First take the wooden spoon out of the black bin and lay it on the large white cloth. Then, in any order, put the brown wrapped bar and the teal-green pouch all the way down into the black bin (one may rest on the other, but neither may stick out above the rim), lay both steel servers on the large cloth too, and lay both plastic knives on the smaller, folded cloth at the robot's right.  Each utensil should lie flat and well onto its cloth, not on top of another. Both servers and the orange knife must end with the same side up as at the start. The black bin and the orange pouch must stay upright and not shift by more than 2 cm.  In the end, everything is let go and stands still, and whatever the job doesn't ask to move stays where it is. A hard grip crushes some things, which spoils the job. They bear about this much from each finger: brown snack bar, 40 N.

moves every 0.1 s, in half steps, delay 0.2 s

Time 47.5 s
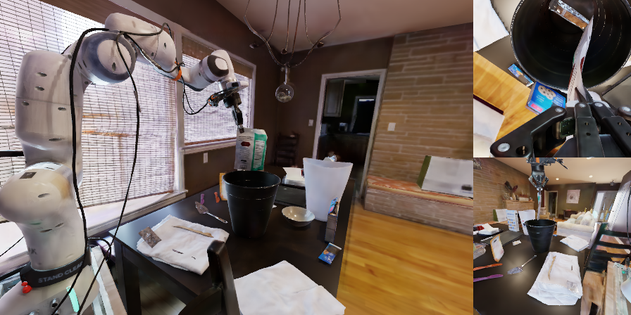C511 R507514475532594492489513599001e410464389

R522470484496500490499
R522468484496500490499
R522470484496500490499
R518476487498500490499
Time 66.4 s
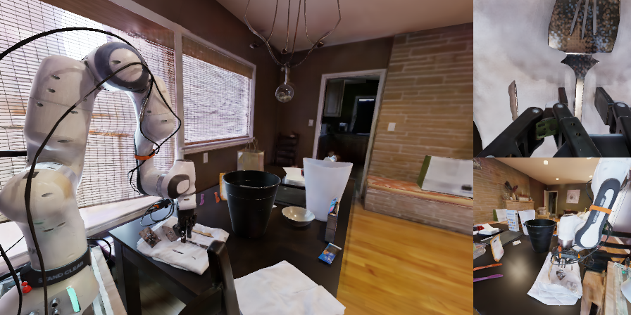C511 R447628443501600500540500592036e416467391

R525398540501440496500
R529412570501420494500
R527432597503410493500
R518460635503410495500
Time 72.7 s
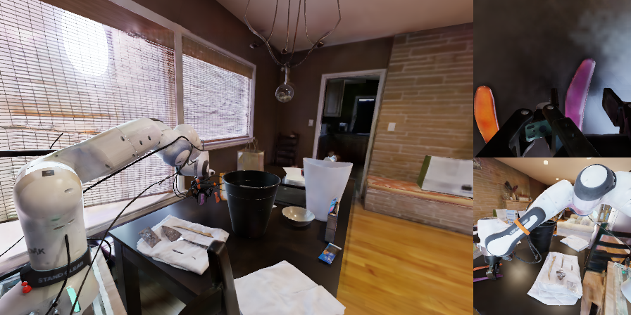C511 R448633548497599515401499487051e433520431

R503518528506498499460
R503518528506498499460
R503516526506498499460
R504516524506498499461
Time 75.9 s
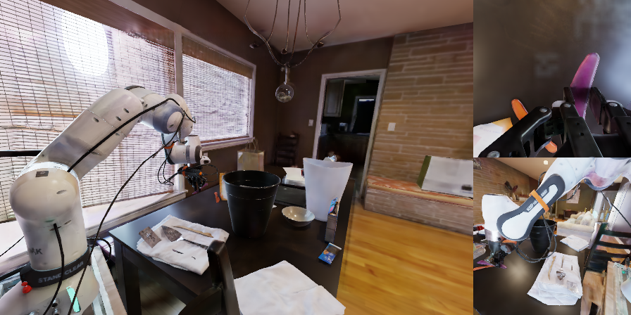C511 R443608532505598520406498534024e427490417

R498468226493594497490
R514468232495594497490
R533470240495590497490
R545476246495588497490
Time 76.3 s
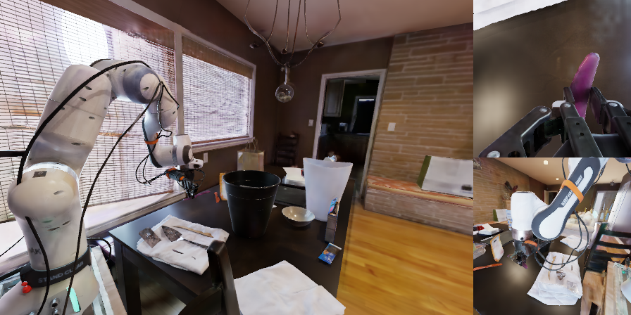C511 R441606501510598514428498569024e415472402

R558480254497584496490
R566484263497582496490
R574488272497584496490
R577492281497584496490
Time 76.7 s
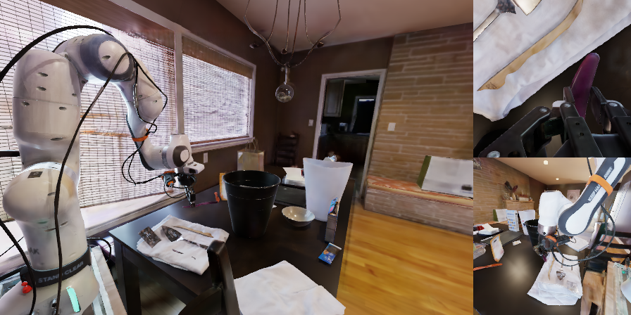C511 R450604471515599508460499592024e404463389

R586494294498586498490
R591498303500588498490
R600502318500572500490
R606506327498556500490
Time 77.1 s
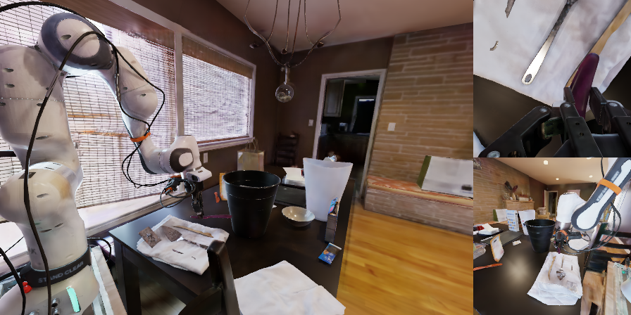C511 R465603443517598501497500600024e399460381

R617510343498540500490
R625514358498530500490
R638522374498524502490
R646528385497522505490
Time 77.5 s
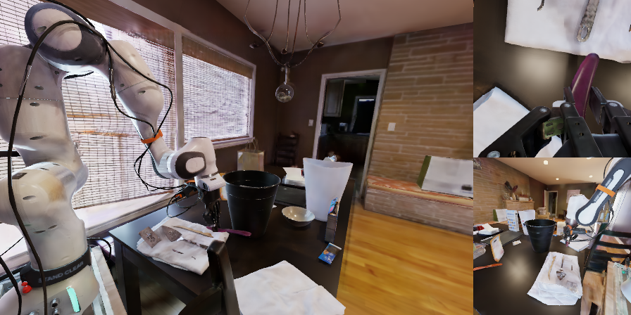C511 R484603420518598496525499597024e403460377

R652534394497520505490
R655540398497518507490
R651554400497516507490
R647564401497516509490
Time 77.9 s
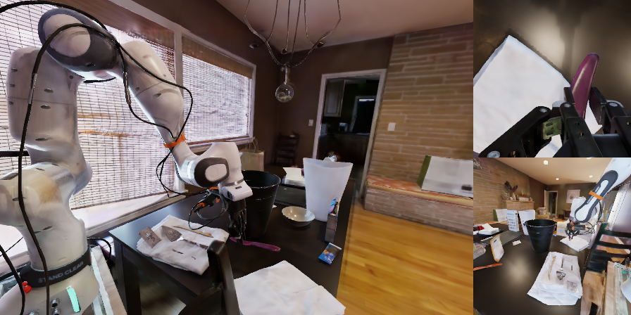C511 R508604404520598495535498594024e416464375

R623588415499512508490e622580501
R602606431500508510490e618588502
R560606459500506510490
R531596482501504508490
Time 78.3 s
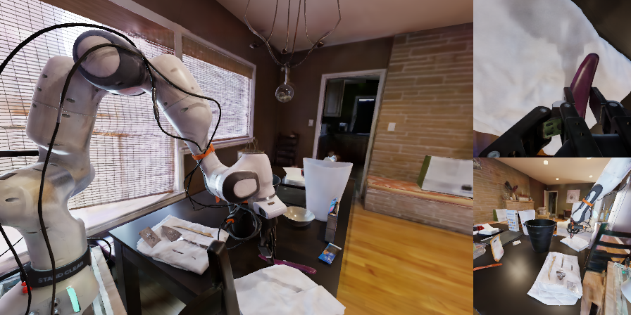C511 R533613388519598492540500592024e435475374

R510574496503504506490
R496552499503504504490
R491528497503504504490
R487510496503506504490
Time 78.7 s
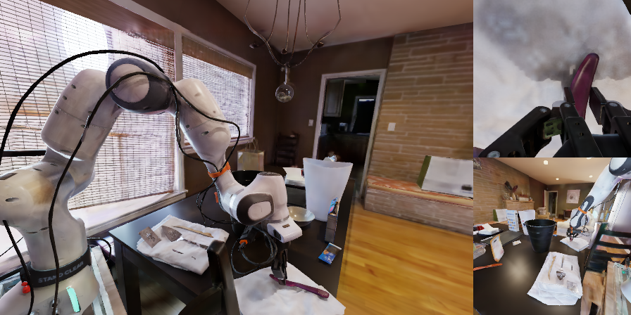C511 R538626386517598492540501592024e445483375

R485500495503506504490
R484496493503506504490
R481498493503506504490
R481498493503506504490
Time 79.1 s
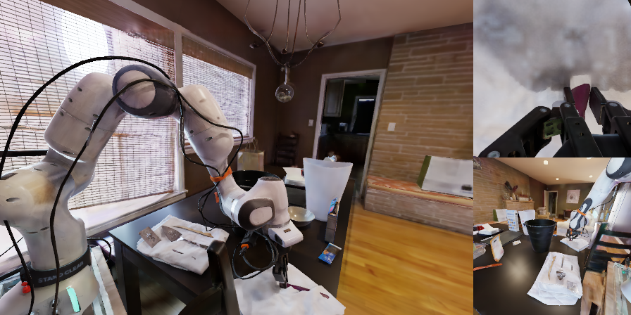C511 R539628387518598492540501592024e447486376

R481498493501506504490
R481498493
R481496495
R485494497
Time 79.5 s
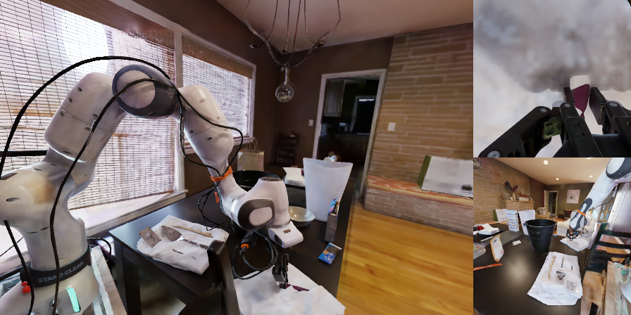C511 R539628386517598492541500591024e447486376

R487492498
R491494497
R494494499
R498496500
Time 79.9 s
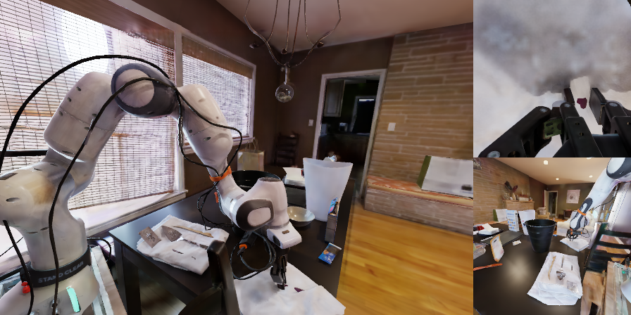C511 R537629386516598492542500591024e446485376

hold
hold
hold
hold
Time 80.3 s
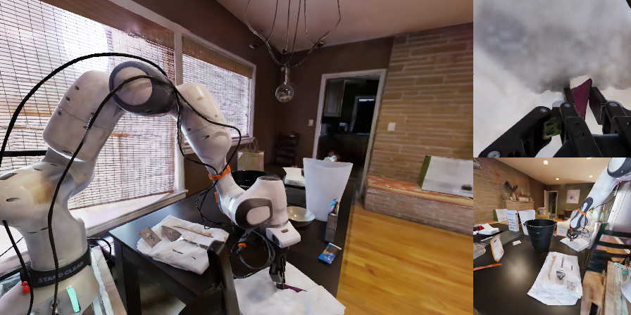C511 R537628385516598492542501591024e446484375

hold
R502500502500500500524
R502500500500500500524
R502500500500500500524
R502500500500500500517
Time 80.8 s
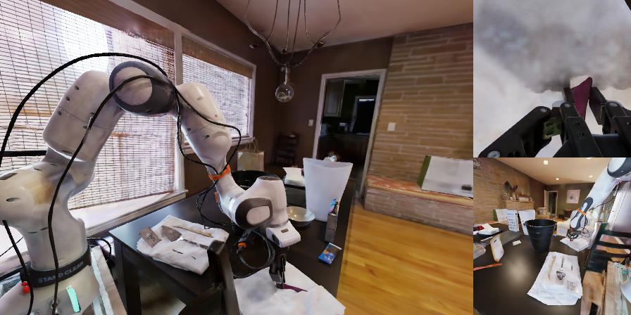C511 R537628386516598492542501591027e446484376

R493462505502500502505
R486426511503500504500
R439402535509498517500
R393390560516496532500
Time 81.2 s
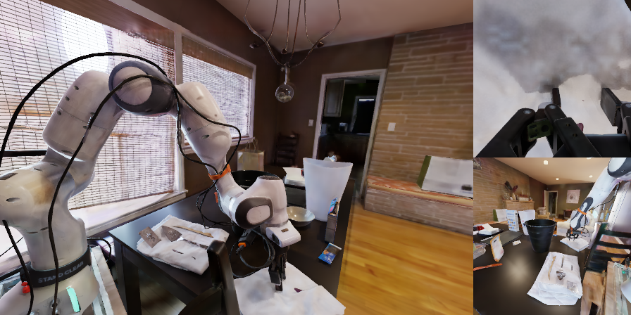C511 R536627386515599492542501591046e444483375

R349408577515492526500
R330428583511486514500
R316454585505484505500
R306472585502484502500
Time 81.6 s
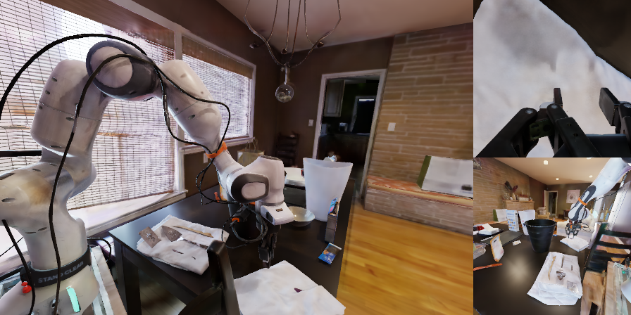C511 R524613395503600497542501591045e434474374

R310476588502486498500
R319476591503488493500
R331476599505488491500
R342476605505488491500
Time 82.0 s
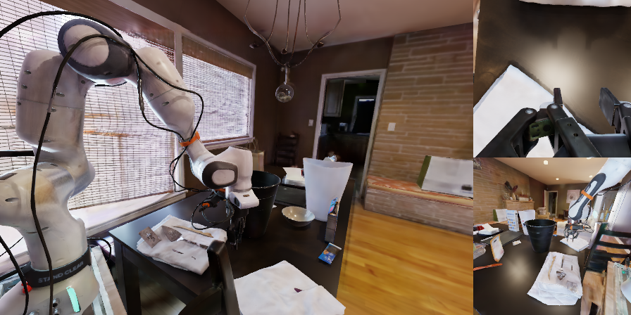C511 R497609410499600498534502594045e419465376

R354478617504474489500
R366480629506462489500
R379482641508448486500
R389484652510440488500
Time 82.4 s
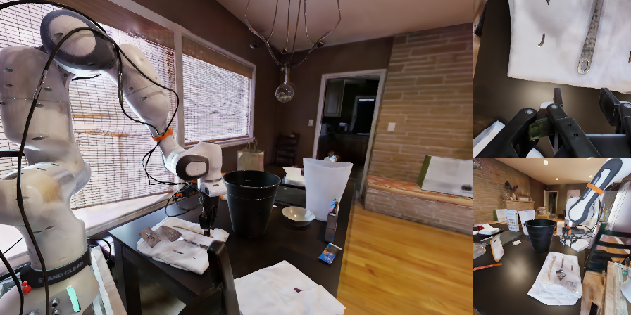C511 R472607427500600499524501597045e405461379

R403488661510434488500
R414492667510430490500
R432496680510426490500
R447502694511424492500
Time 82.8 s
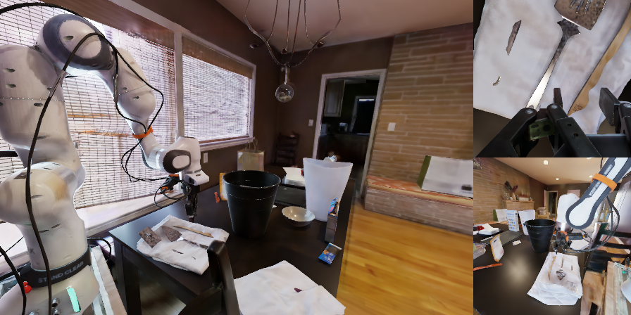C511 R452605449504600502495498600045e398460383

R470510708511422494500
R486518720510420496500
R515526723510416498500
R536532725508414499500e626594616
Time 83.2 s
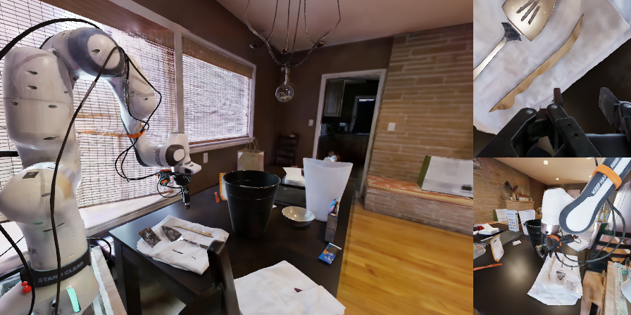C511 R442603473509599507458497591045e402463389

R567536718506416499500e626610616
R590540714506416497500
R607544706505420495500
R619546704505424495500
